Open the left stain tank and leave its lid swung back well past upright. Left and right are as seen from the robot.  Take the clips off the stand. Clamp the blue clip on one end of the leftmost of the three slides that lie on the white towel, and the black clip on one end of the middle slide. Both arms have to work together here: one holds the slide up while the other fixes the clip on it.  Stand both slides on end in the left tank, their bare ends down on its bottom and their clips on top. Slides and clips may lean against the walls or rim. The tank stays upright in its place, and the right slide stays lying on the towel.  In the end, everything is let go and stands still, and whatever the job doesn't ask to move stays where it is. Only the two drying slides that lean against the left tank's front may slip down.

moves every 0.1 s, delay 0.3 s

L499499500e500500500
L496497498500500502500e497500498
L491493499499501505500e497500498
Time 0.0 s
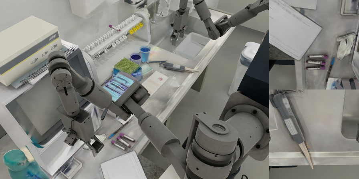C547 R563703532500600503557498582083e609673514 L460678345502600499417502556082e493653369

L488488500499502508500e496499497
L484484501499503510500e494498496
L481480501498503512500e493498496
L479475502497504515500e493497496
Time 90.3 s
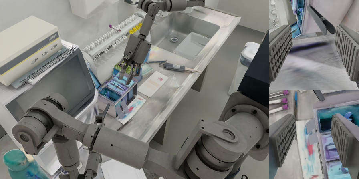C547 R488684433462584462429500570038e575625511 L465704395499534594500594466045e452606332

R505496499
R504496500
R503496500
R503497499
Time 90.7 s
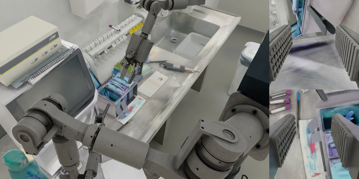C547 R490682432462584462429500570038e576624512 L465704395499534594500594466045e452606332

R503497499
R503497499
R503497500
R502498500
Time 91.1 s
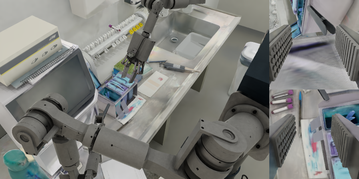C547 R492681432462584462429500570038e576623513 L465704395499534594500594466045e452606331

R502498500 Le498498494
R502498499 Le498498494
R501499499
R501498500
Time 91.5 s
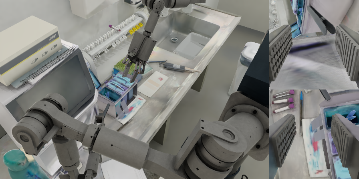C547 R493680432462584462429500570038e576622513 L465705395499534594500594466045e452606331

R502498500
R502498500
R501498500
R501499500
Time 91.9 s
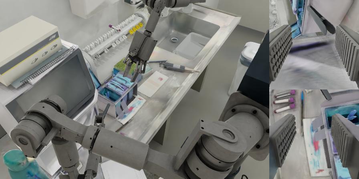C547 R494679432462584462429500570038e577622513 L465705395499534594500594466045e452606330

R502499499
R502498499
R502498500
hold
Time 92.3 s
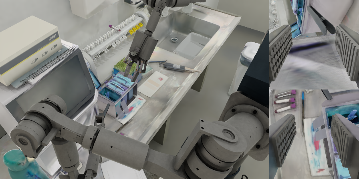C547 R495678431462584462429500570038e577621514 L465705395499534594500594466045e451606330

hold
hold
hold
hold
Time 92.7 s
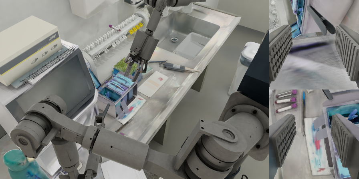C547 R495678432462584462429500570038e577621514 L465705395499534594500594466045e451606330

R500501500501501499500e499499499
R502504502501502498500e499500499
R503509504501504498500e501501500
R505515507502506497500e501502500
R507519509502508495500e501504500
R508523512503510495500e500505499
R509526513503512495500e501505500
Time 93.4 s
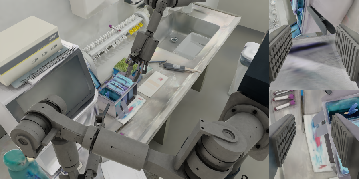C547 R496681433463586465432501574038e577621514 L465705395499534594500594466045e451606330

R511527515503513494500e501505499
R512528517504514494500e501506499
R512529518505516495500e501507499
R513530519505516496500e501507499
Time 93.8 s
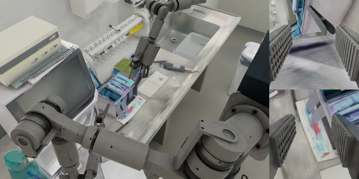C547 R499691439464590475446503584038e577623514 L465705395499534594500594466045e451606330

R514529520504517497500e502507500
R515528522504518498500e502508500
R514527522505518499500e502508499
R514526522505518499500e501508498
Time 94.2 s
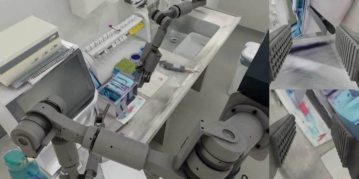C547 R505703447466594489469500595038e578626513 L465705395499534594500594466045e451606330

R514524521504518501500e501508499
R513522521504518502500e502508499
R512519521504518503500e501508498
R511517519503518505500e502507499
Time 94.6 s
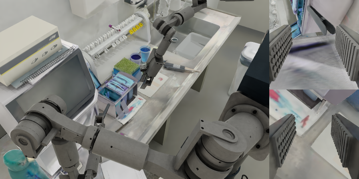C547 R511715457466594505498494600038e579630513 L465705395499534594500594466045e451606330

R511516518503516505500e502507499
R510513517502515505500e502507499
R509511515501514506500e502506500
R508510514501513507500e502506499
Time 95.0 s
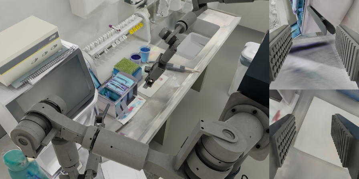C547 R515723466464591519526490596038e580633513 L465705395499534594500594466045e451606330

R507508512501512507500e501506498
R507507510501511506500e501506498
R505505508500510506500e501505498
R504504507500508506500e501504499
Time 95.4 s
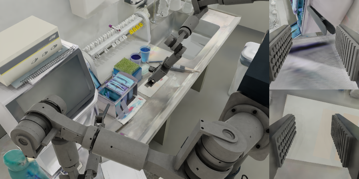C547 R519728473460587529548493588038e581635513 L465705395499534594500594466045e451606330

R503503506500507505500e501503499
R503502505500505504500e501503499
R502501504500503503500e501502500
R501501502e500501499
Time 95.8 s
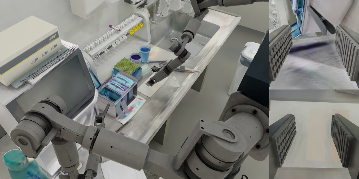C547 R521730477457583535561498579038e581638513 L465705395499534594500594466045e451606330

Re499500499
hold
hold
hold
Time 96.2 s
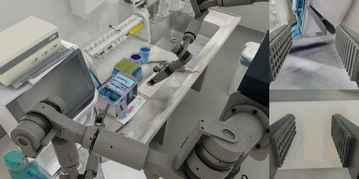C547 R522730477456582536563500578038e581638513 L465705395499534594500594466045e451606330

hold
R498502501500501501495 L499502502503500500495
R496504502500501501495 L499503503505500500495
R497504503500501500493 L501509503510500500493
R498504502500501500493 L501512504514500500493
R499502501500500500493 L503512499507500499493
R498502501500500499493 L502510500507500499495
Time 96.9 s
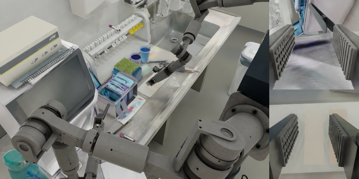C547 R521731478456582537564501577032e582639513 L464705397498524597499597476039e451613328

R497503502500500500493 L500509503512500500500
R498502502500500500493 L502511501509500500500
R499502502500500500493 L503509502506500499500
R498503502500500500494 L502506506506500499500
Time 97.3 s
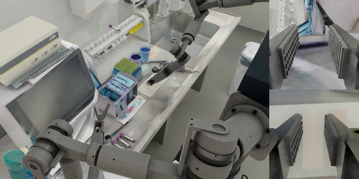C547 R520733479456582537565500576021e582639512 L464708398498511599498599489031e453627326

R499503501500500500495 L501504505504500500500
R499502501501500500495 L501502504
R499502501500500500495 L500500506
R499502500 L500499507
